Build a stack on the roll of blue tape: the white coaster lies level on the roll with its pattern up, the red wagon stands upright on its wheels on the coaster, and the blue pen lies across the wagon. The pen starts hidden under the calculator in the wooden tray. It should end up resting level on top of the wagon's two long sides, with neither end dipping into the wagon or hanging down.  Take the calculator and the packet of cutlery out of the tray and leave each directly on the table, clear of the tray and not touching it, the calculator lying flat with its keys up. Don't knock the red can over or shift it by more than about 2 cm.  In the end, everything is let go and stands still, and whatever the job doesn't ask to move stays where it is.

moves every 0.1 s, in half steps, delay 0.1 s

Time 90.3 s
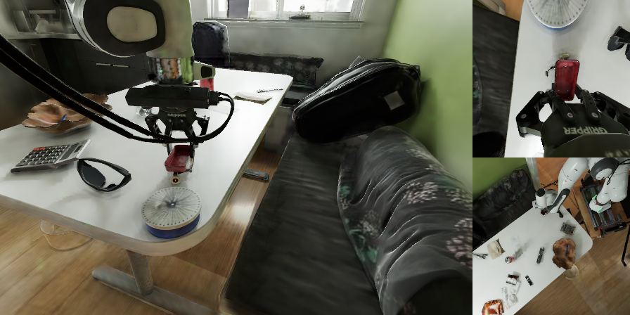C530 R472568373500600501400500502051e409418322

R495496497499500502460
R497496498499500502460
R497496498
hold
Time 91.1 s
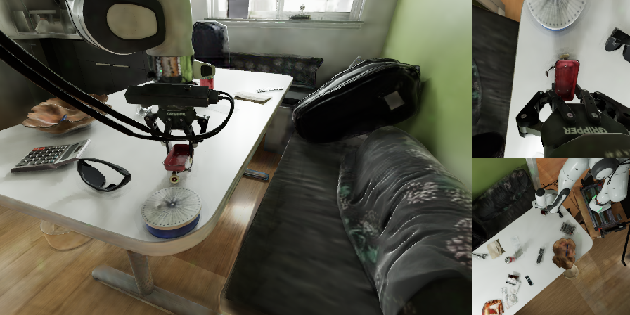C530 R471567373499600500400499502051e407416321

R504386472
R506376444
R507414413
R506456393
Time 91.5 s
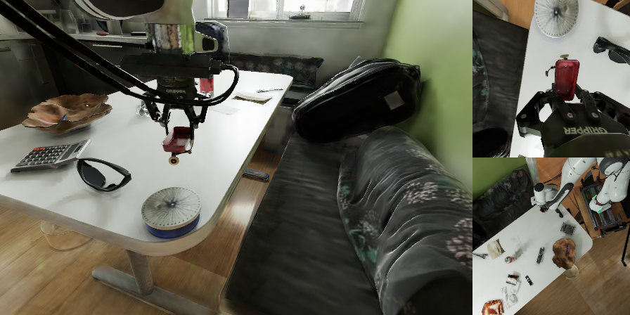C530 R473550369500600500400500504051e403410315

R505492388
R501508419
R503512427
R509510432505496496490
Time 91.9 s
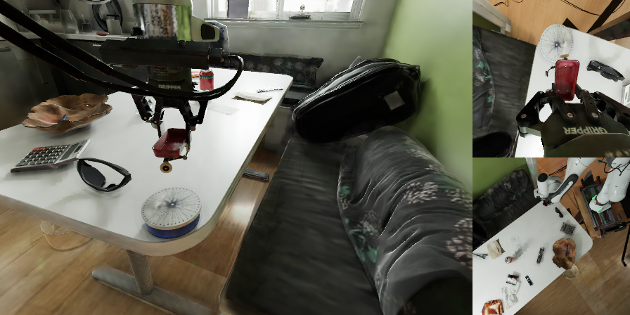C530 R474549354498600497400498504051e400406309

R514508425506496494490
R514506439506498494490
R514514447508498496490
R512520460508498496490
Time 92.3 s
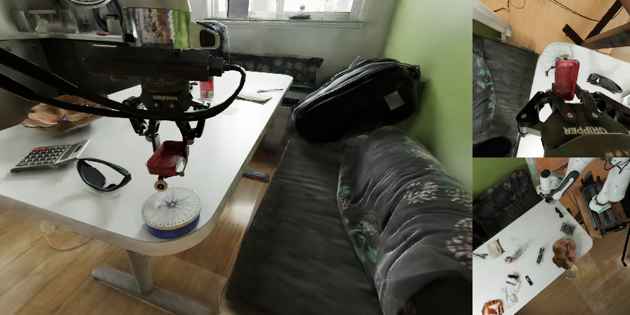C530 R475551343498600497400498504051e400405306

R510526466508496496490
R513526470508496496490
R514526476506498494490
R515526481506498494490
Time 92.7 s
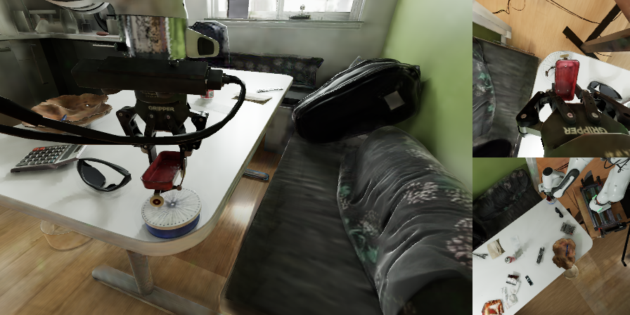C530 R475553337498600498400498504051e400405305

R516522491505498496490
R516526498505498496490
R517528504505498496490
R517532504506498494490
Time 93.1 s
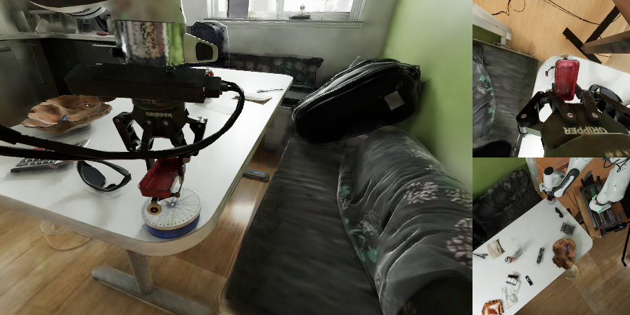C530 R475554335498600497400498504051e401405305

R517536504506498494490
R517534504506498494490
R517528504507498497490
R516522505507498497490
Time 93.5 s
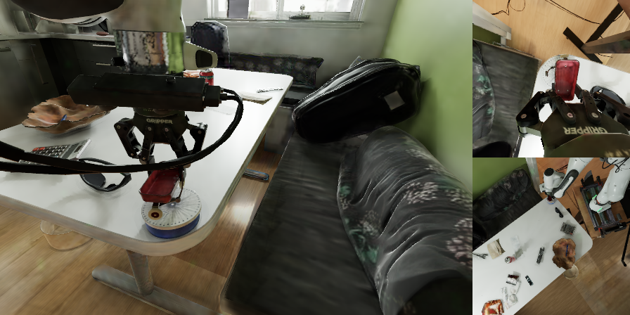C530 R474557335498600497400498504051e402406305

R517516507507498497490
R519514508506498494490
R519514508506498494490
R516514505505498496490
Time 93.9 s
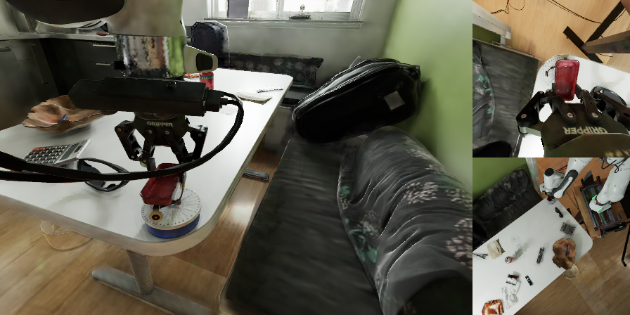C530 R475557335499600499400499504051e403407305

R509512504
R508506503
R507502504
R504498505
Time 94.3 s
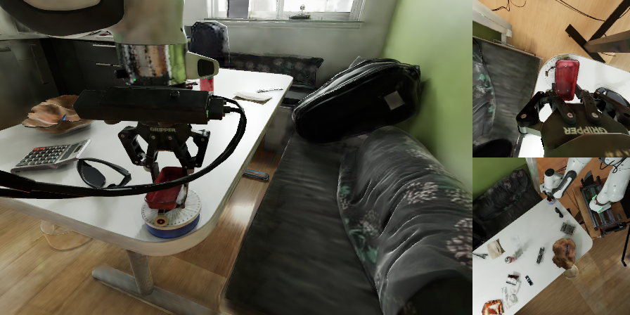C530 R476559335500600500400500503051e405408306

R504496505
R501496503
hold
hold
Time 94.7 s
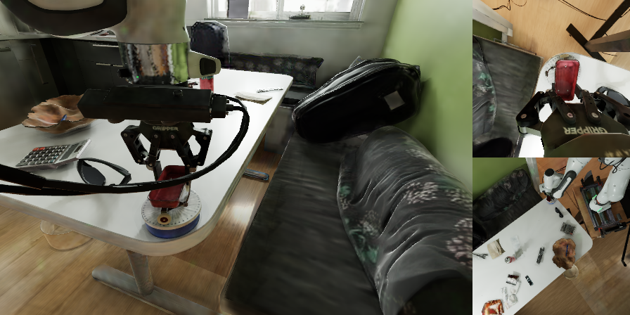C530 R477559336501600500400501503051e405408306

hold
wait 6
R497500498499500502522
R497500498499500502522
R497498498499500502522
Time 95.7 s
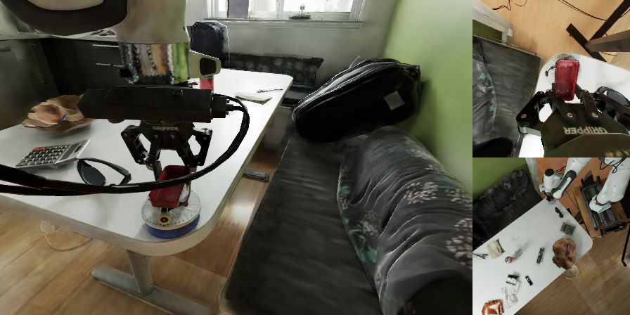C530 R477559336500600500400500503062e405408306

R498498499500500500514
R495450504500498500506
R490404508
R469394525500496500500
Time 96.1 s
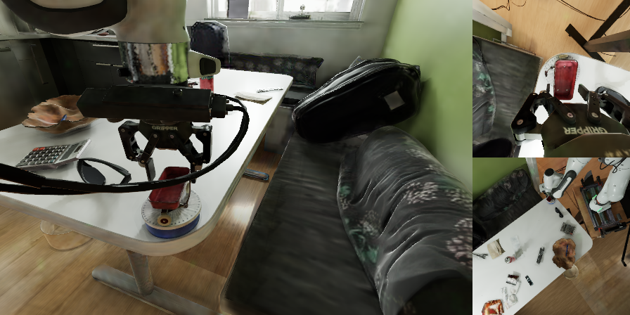C530 R477557336499600500400499503072e402406305

R450400539499492497500
R429420549499492497500
R434454535497494498500
R427476534497494498500
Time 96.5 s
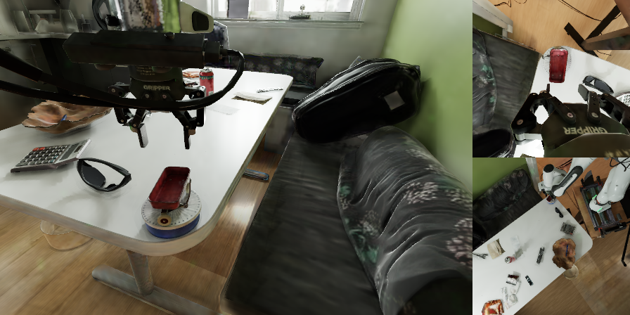C530 R470543345499600502400499498072e393401303

R426490532497494498500
R420494541497492498500
R436494532498494496500
R435492536496494495500
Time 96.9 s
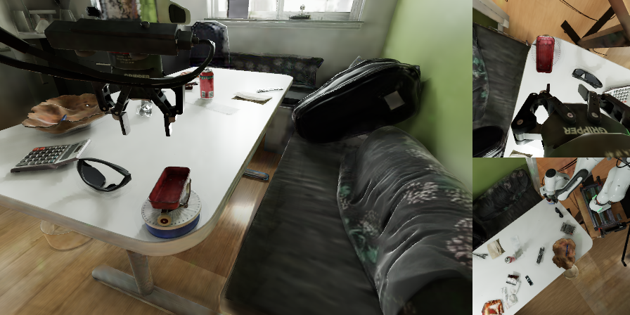C530 R461543351497600501400498495072e388400303

R434492538497494493500
R427492545497494493500
R441492535499494494500
R440492537500494493500
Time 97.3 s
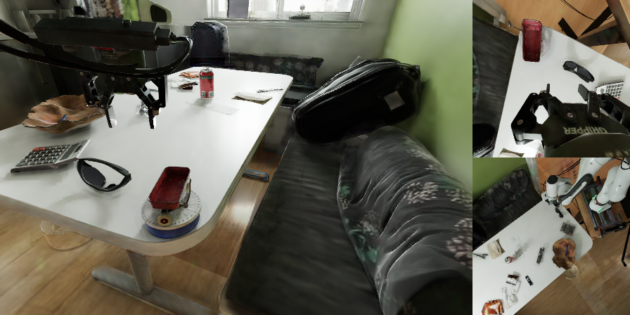C530 R451543358497600500400497491072e385399304

R439492538500494493500
R431494546500494493500
R444494537500496493500
R440494540500494493500
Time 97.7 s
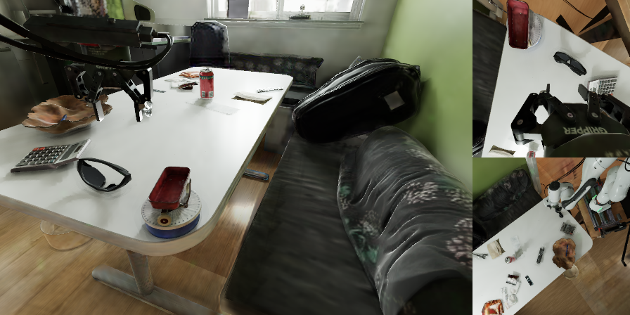C530 R442543365496600500401496488072e382398304

R439494541501494491500
R433496547501492491500
R447496537501494491500
R445496540501494491500
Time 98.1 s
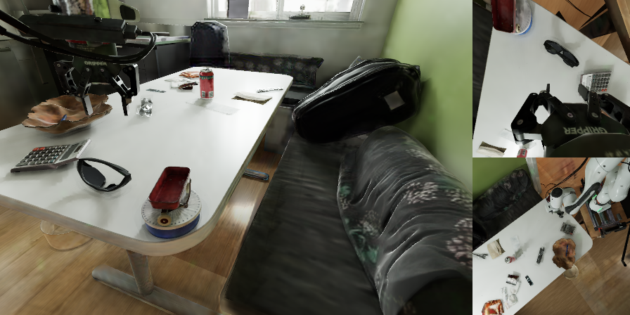C530 R432543373496600499401496484072e380398306

R442496543501494491500
R435496551503494492500
R449496541503494492500
R449494545503494492500
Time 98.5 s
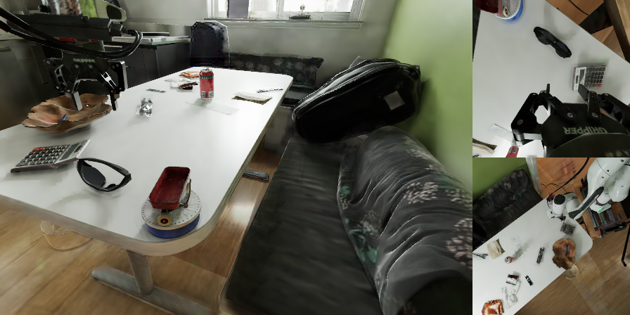C530 R423543379496600499402496481072e378398307

R448494550503494492500
R440494558503494492500
R454494551503494492500
R449498555504494493500
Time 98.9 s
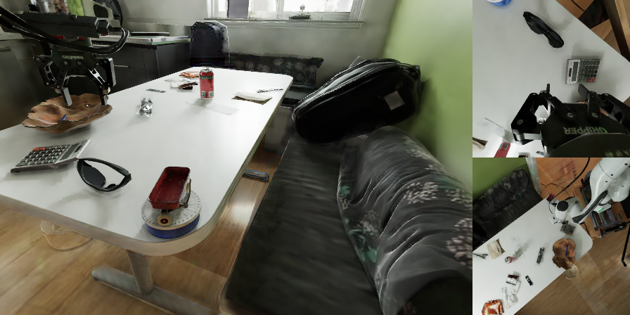C530 R414542386497600499403497478072e376398308

R447500558503494495500
R440502566503494495500
R452504557502494494500
R449508560501494496500
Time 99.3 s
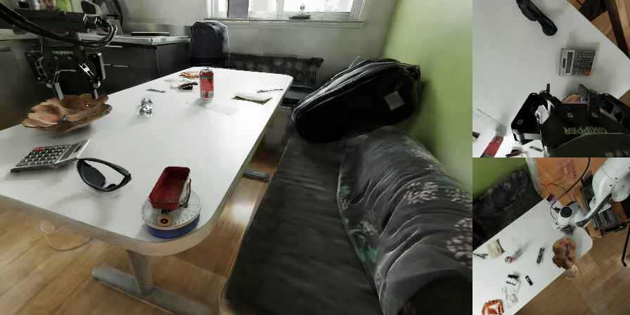C530 R405541393499600500403499474072e375398310

R445508562501494496500
R436510568501494498500
R449508555
R445508557499494497500
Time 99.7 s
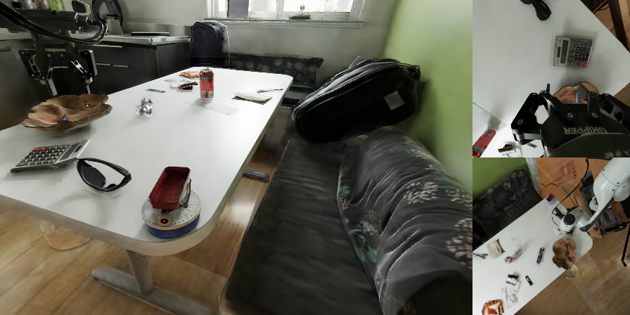C530 R396541400499600501404499471072e374399313

R444508559499494497500
R437508566498492496500
R446508556498494499500
R445510557498494499500
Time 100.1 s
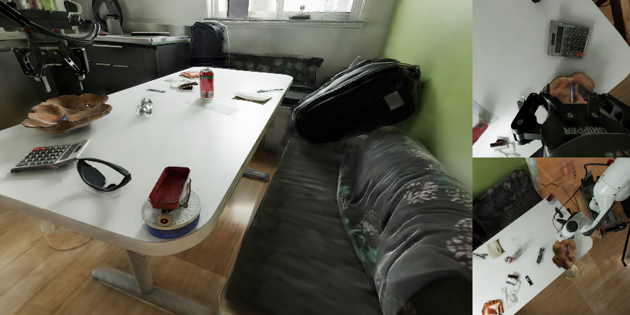C530 R387541408499600501405500468072e374401317

R443510561498494499500
R436510568498492496500
R446510556498494496500
R442516558499494497500
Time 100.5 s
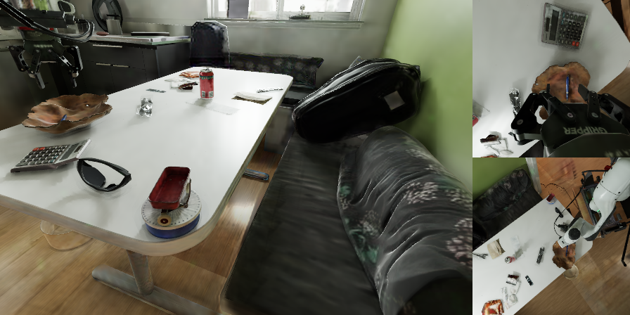C530 R378541415499600501407499464072e375403321

R441522560499494497500
R439524563499494497500
R448524557
R461536544498496499500
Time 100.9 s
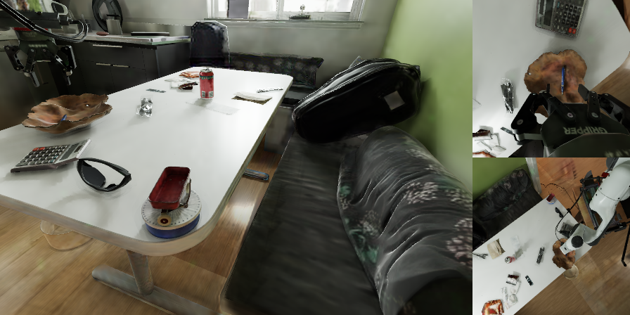C530 R369542422499600501408499461072e375406326

R478546533
R488550526498496496500
R493550522
R493544522
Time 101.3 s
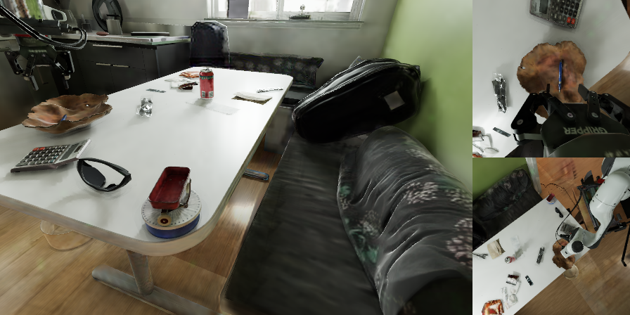C530 R366547425498600499409498459072e376409332

R493538522
R493534522
R493532522505498496500
R496530521505498496500
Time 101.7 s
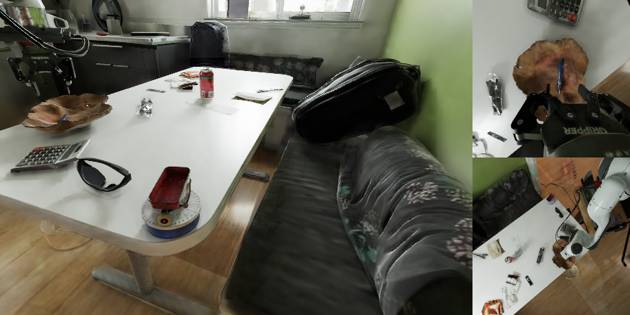C530 R365550425499600498409498459072e376412334

R496530521505498496500
R497524519505498496500
R497520519505500496500
R498516518505500496500
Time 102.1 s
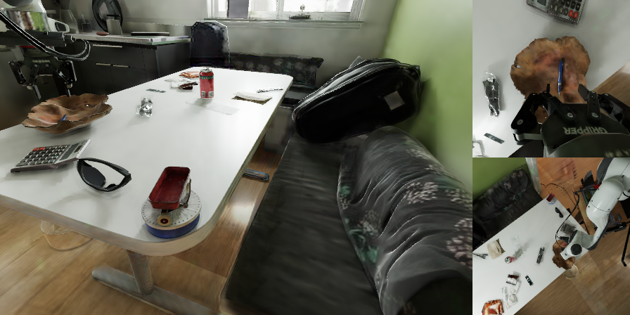C530 R365552426499600497409498458072e377413336

R498514518507500497500
R499514516505500496500
R499514516505500496500
R499512512
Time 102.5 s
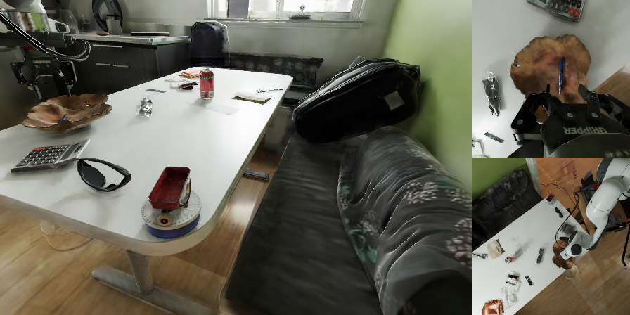C530 R365553427499600498409499458072e377413337

R499510509
R499506504
R501500503
hold
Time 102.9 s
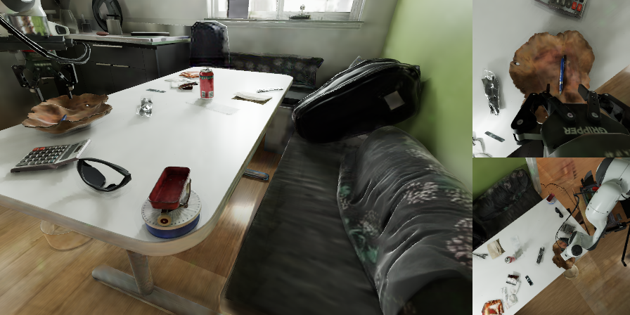C530 R364555428500600500409500458072e376414338

R502496501
hold
hold
R501498496
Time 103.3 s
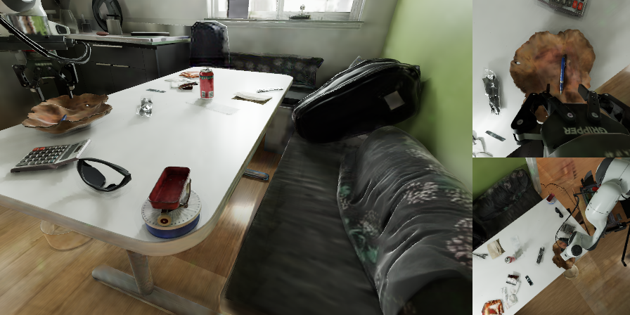C530 R364554428500600500409500458072e376414338

R501498496
R501498496
R501498496
R501498496
R500524493500500500460
R498546492500500500460
R497560491500500500463
R494566491502500501473
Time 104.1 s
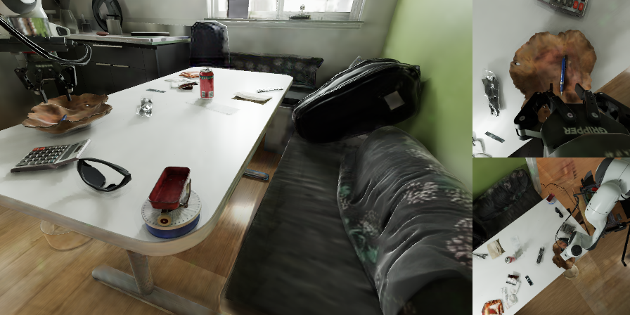C530 R365559427501600499409500458044e377416340

R493560493502500501483
R493548496502500501493
R496538499
R496530502
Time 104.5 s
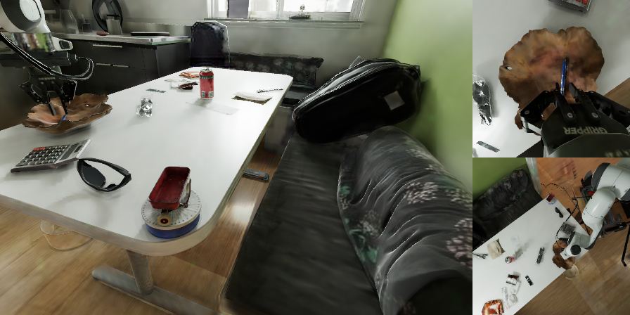C530 R364565426500600499409500458032e377419343

R497526505
R497524505
R498526506
R497524508
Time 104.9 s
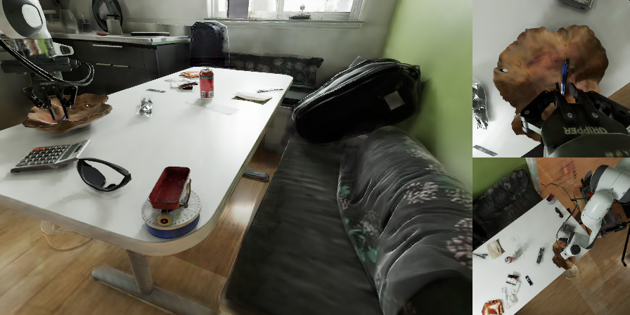C530 R364568426500600499409500458032e377421344

R497520508
R496514509
R498510511
R498506511
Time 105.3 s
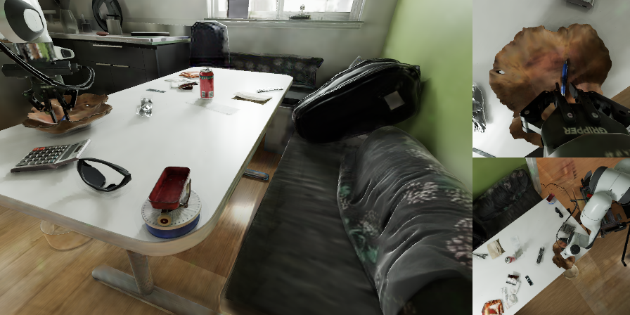C530 R364569425500600499409500458032e377422345

R498506511
R497506508
R498506506
R498504503
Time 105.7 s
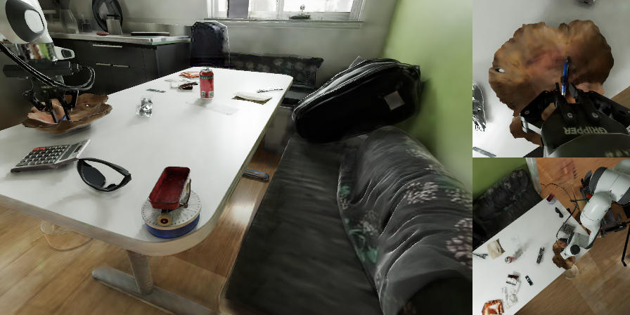C530 R364570427500600500409500458032e377422345

hold
hold
hold
hold
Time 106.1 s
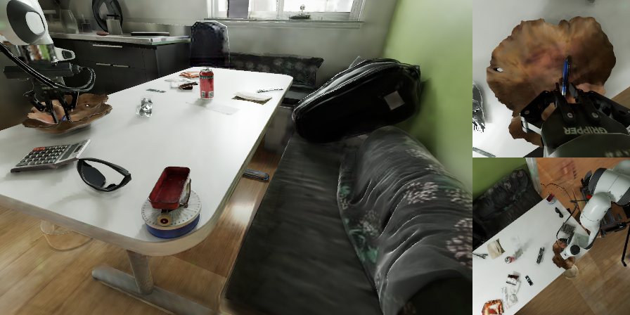C530 R364570427500600500409500458032e377423346

R501498498500500500468
R501498498500500500468
R501498498500500500471
R501498498500500500481
